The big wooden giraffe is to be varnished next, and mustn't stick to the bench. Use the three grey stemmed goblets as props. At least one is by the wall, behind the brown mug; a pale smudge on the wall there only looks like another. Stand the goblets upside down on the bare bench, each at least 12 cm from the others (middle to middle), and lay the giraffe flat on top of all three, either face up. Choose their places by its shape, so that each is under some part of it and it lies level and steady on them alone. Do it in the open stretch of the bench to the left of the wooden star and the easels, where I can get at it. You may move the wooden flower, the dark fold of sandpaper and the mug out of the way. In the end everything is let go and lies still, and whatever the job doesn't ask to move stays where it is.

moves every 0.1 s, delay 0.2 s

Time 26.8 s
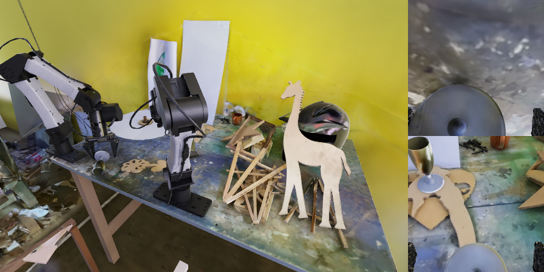C530 R486598452548548573583501445083 L395628423509594467598497519083

L496501498
L498500498
hold
hold
hold
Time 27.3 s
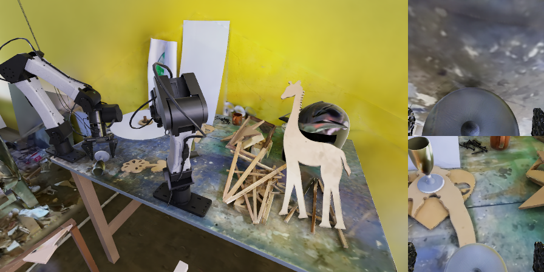C530 R486598452548548573583501445083 L393629423506594467599500517083

hold
hold
hold
L500500500500500500465
L500500501500500500465
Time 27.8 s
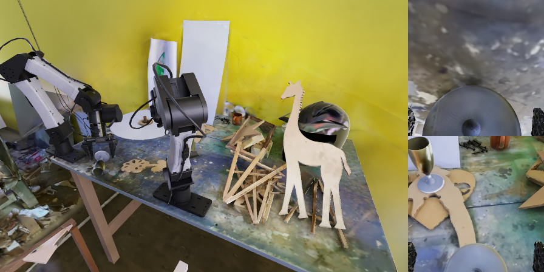C530 R486598452548548573583501445083 L393628422505594466599500517083

L500500501500500500481
L500500500500500500490
L500500500500500500491
L500500500500500500491
L500483501
L500465501
L501449500
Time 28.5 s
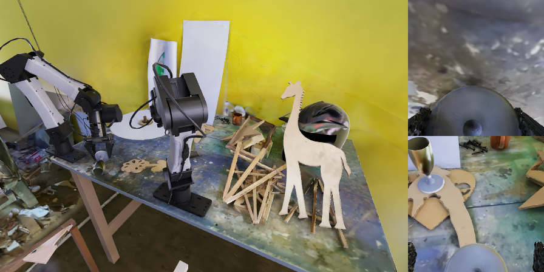C530 R486598452548548573583501445083 L393628422505594466599501517057

L500441500
L494460500
L489480500
L489495500500500504490
L493496500
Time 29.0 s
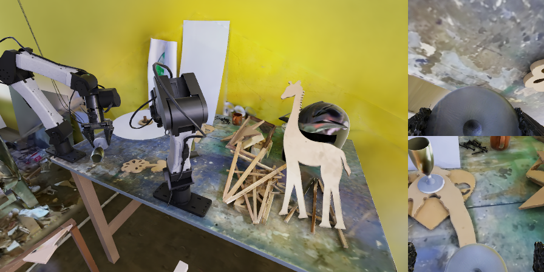C530 R486598452548548574583501445083 L396612423508594466599498517057

L498496500
L499496500
L501496500
L502496500
L502497500
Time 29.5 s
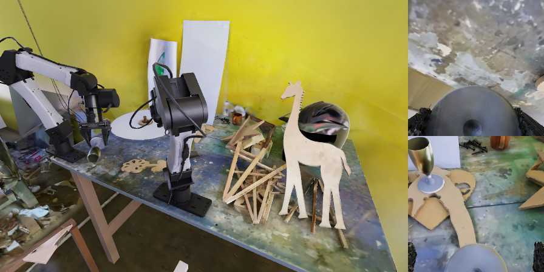C530 R486598452548548574583501445083 L393612423504594466599502517057

L502498500
L502498500
hold
hold
hold
